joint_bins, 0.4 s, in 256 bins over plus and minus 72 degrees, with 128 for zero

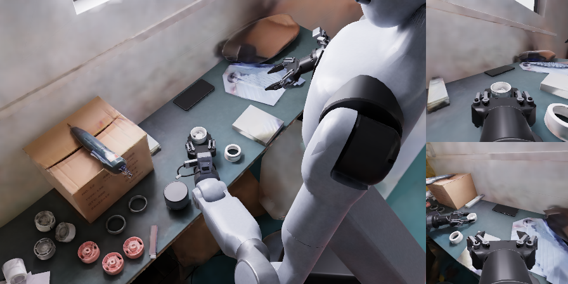R joints -117 73 71 135 24 -32 -37, 297 -334 189, 79 20 -58, 24 -97 -1, 90. L joints 51 -67 19 -80 -21 -10 14, 460 -129 55, 52 -84 -16, -85 -53 2, 53. Camera 36 691 1018, 28 -62 -74, -91 -41 0

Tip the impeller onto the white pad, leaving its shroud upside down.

128 128 128 128 128 128 128 255 130 133 125 113 126 138 127 130
